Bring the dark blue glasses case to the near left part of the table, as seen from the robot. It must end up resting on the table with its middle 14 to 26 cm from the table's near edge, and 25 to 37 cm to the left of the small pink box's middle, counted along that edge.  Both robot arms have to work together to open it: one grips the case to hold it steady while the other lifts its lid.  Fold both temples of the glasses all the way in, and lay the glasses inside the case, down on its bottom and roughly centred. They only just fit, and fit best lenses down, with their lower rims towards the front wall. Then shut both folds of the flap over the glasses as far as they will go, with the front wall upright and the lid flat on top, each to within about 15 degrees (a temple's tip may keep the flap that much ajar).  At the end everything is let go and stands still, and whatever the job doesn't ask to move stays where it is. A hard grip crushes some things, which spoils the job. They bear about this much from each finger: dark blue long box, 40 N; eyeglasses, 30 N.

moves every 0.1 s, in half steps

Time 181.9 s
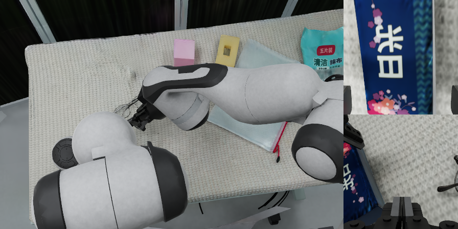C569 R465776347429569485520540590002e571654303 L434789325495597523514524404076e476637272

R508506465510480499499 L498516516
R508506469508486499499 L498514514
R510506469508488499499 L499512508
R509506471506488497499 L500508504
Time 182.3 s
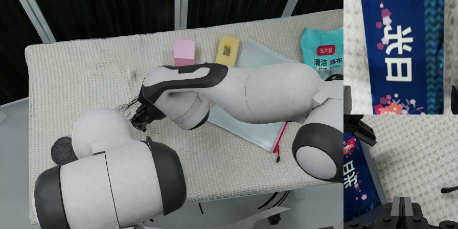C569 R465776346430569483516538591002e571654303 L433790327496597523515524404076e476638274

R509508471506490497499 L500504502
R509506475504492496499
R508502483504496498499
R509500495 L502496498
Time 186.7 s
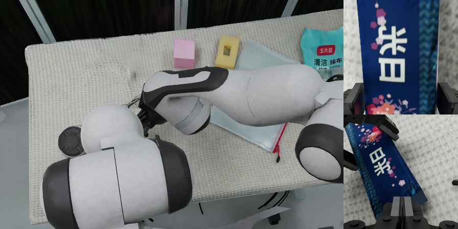C569 R467776343431570483513536592002e572653303 L437790332496597523528523407055e478639275

L491508511499504506490
L491506509499506506490
L491506509497506506490
L493506507498504504490
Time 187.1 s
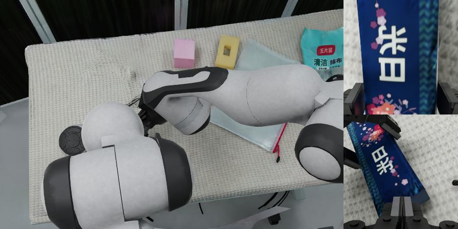C569 R466777343431570483513536592002e572654303 L436790333495597523527523407055e478639276

L495504506
L496504502
L498504500
L498504500
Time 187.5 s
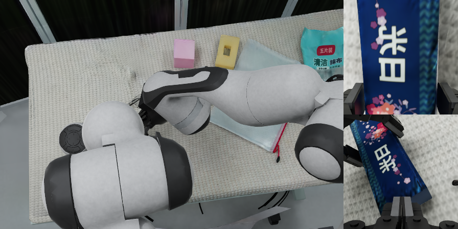C569 R466777343431570483513536592002e572654303 L436790334494597523526524406054e478640277

L498504498
L498504496
L498504496
L500504496
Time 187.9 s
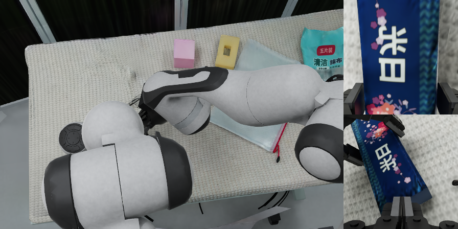C569 R466777343431570483513536592002e572654303 L435790334494597523525523406054e478640277

R498528504 L500504496
R497552508 L500504496
R495554508500498500499 L500504496
R495560509 L500504496
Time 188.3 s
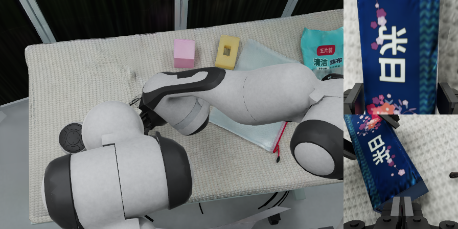C569 R467782343431570482514537592002e571657305 L435790334494597523525523406054e478640277

R493556511 L500504496
R490550513 L500504496
R491544511 L500504496
R491530509 L500504496
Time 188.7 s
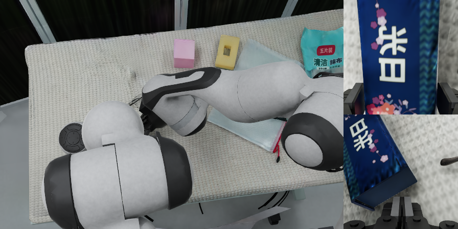C569 R466789344432570481513538592002e569662309 L435790334494597523525523406054e478640277

R491516507 L500504496
R493506505 L500504496
R493500505 L500504496
R495500506 L500504496
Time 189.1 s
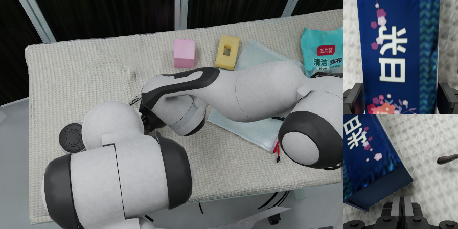C569 R466791345431570481513537592002e568663310 L435790334494597523525523406054e478640277

R496500504 L500504496
L500504496
R492500499 L500504496
R486500496 L500504496
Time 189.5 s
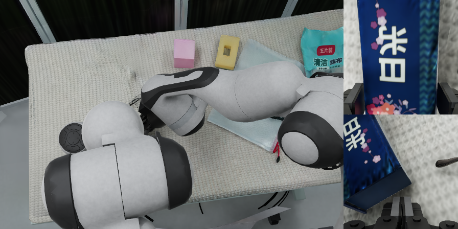C569 R465791345431570482513536592002e568664310 L435790334494597523525523406054e478640277

R482500496 L500504496
R481500494 L500504496
R479500494 L500504496
R479500494 L500504496
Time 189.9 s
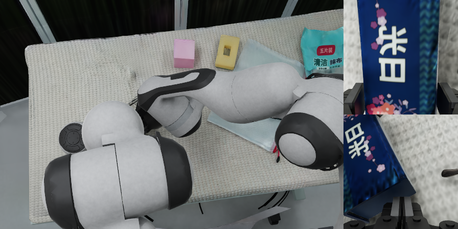C569 R463791344431570482512535593002e567664310 L435790334494597523525523406054e478640277

R484500496 L500504496
R489500495 L502504496
R491500495 L506504497
R492500495 L506504497
R492500495 L506504497
R492500495 L506504497
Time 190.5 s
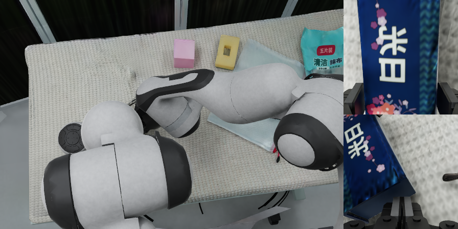C569 R462791344431570482512535593002e566665310 L434790334494597522526523406054e478640277

R492500495 L508504497
R492500495 L508504497
R494500495 L508504497
R494500497 L510504497
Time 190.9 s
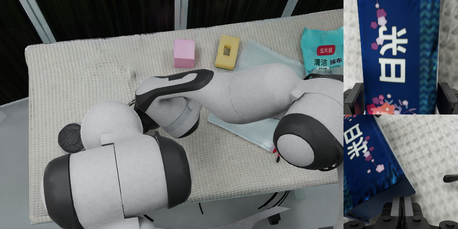C569 R462791344431570482513536592002e566665310 L434790334493597522526523406054e478640277

R496500498 L510504497
R496500498 L510504497
R496490498 L510504497
R498480498 L510504497
R498470496 L510504497
R498460496 L510504497
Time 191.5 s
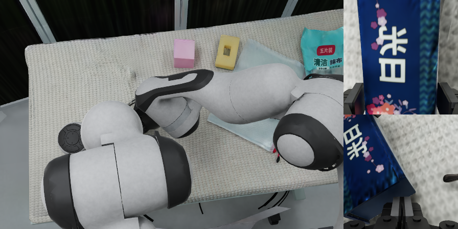C569 R462791344431570482514537592002e566665310 L434790333493597522526523406054e478640277

R501452490 L512504497
R504444484 L512504497
R506442479 L514504498
R511442471 L516504500
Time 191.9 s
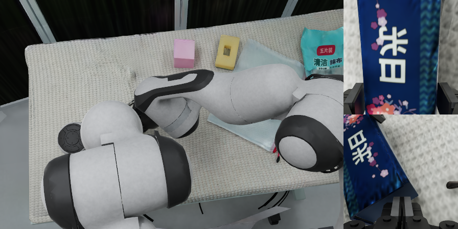C569 R461788344431570483514536592002e566663309 L433790333492597522526523406054e478640277

R511450471 L516504500
R511456475 L518504500
R513466477 L518504500
R518476484 L518504500
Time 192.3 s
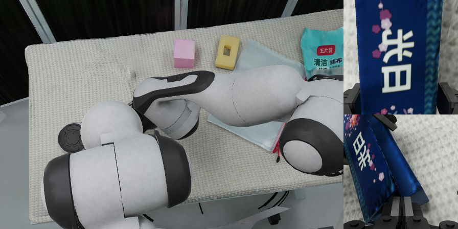C569 R460785342431570483514536592002e567661307 L433790333492597522526523406054e478640277

R516480486 L518504500
R516480486 L518504500
R515482488 L518504500
R515486492 L518504500
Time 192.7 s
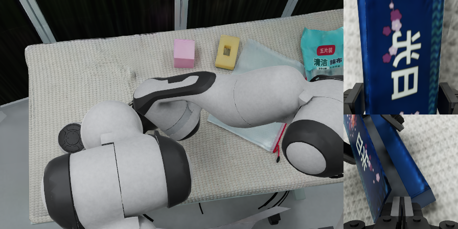C569 R461783341431570482513536593002e568659306 L433790333492597522526523406054e478640277

R512492497 L518504500
R510498501 L518504500
R508502503 L518504500
R502506502 L518504500
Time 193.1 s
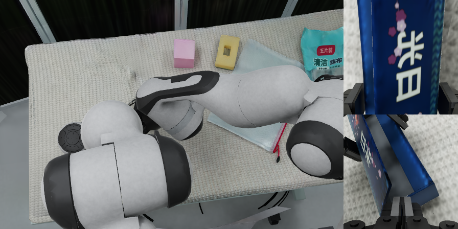C569 R463781340431570482513536592002e569658305 L433790333492597522526523406054e478640277

R500504502 L518504500
R496504502 L518504500
R496504502 L518504500
R496504502 L518504500
R496504504 L518504500
R496504504 L518504500
R496504504 L518504500
R496504504 L518504500
R496504504 L518504500
R496502504 L518504500
R496502504 L518504500
R496502504 L518504500
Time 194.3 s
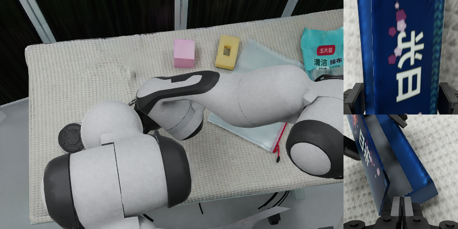C569 R463782340431570482513537592002e569658306 L433790333492597522526523406054e478640277

L518504500
L518504500
L518504500
L518504500
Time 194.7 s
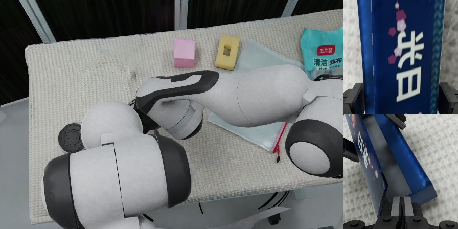C569 R462782340431570482512536592002e569658306 L433790333492597522526523406054e478640277

L518504500
L518504500
L518504500
R503496492 L518504500
R506492487 L518504500
R506492487 L518504500
R507492489 L518504500
R509494491 L518504500
R509494491 L518504500
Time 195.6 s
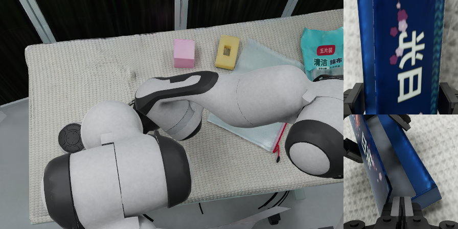C569 R462782340431570481512536592002e569658306 L433790333492597522526523406054e478640277

R515494494 L518504500
R518494498 L518504500
R515496510 L518504500
R508500523 L518504500
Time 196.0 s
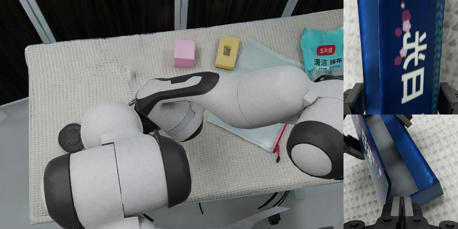C569 R463782339431570482512536592002e569657305 L433790333492597522526523406054e478640277

R502502532 L518504500
R498506538 L518504500
R496506534 L518504500
R495508524 L518504500
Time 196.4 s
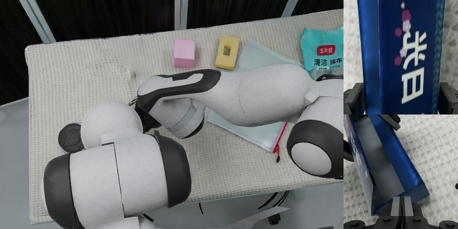C569 R463781343431570484513535593002e569657305 L433790333492597522526523406054e478640277

R494510515 L518504500
R493510511 L518504500
R493510509 L518504500
R493508511 L518504500
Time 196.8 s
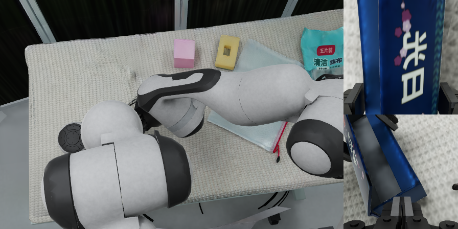C569 R463781343431570483513535593002e569658306 L433790333492597522526523406054e478640277

R493508509 L518504500
R495506508 L518504500
R496504502 L518504500
L518504500
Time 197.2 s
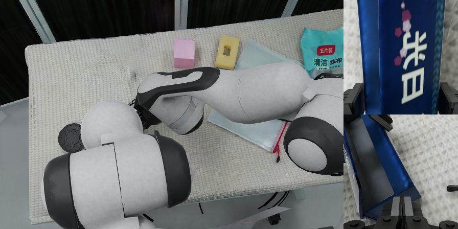C569 R463783345431570482512536592002e569659307 L433790333492597522526523406054e478640277

L518504500
R500496498 L518504500
L518504500
L518504500
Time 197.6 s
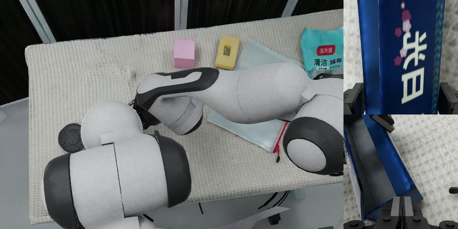C569 R462783344431570482512536592002e569660307 L433790333492597522526523406054e478640277

R504498500 L518504500
R504498500 L518504500
L518504500
L518504500
R502496498 L518504500
R502496498 L518504500
R502498498 L518504500
L518504500
L518504500
R502500496 L518504500
R502500496 L518504500
R494500495 L518504500
R487502492 L518504500
R479502492 L518504500
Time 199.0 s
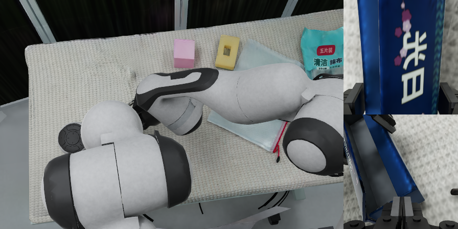C569 R462782344431570481512536592002e568659307 L433790333492597522526523406054e478640277

R473502493 L518504500
R478502500 L518504500
R483502506 L518504500
R492504499 L518504500
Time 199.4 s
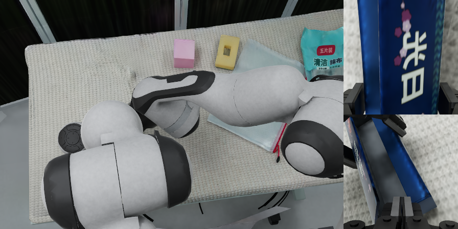C569 R460782341431570481511537592002e567659306 L433790333492597522526523406054e478640277

R497506488 L518504500
R497506488 L518504500
R497504488 L518504500
R497502492 L518504500
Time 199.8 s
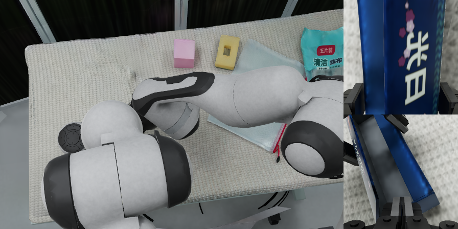C569 R460783340432570480511537592002e567659306 L433790333492597522526523406054e478640277

R496500496 L518504500
R496500498 L518504500
R496500498 L518504500
R496500498 L518504500
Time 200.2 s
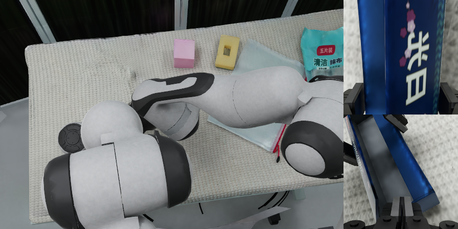C569 R460783340432571482513536592002e567659306 L433790333492597522526523406054e478640277

R496500498 L518504500
R496498496 L518504500
R496500498 L518504500
R496500498 L518504500
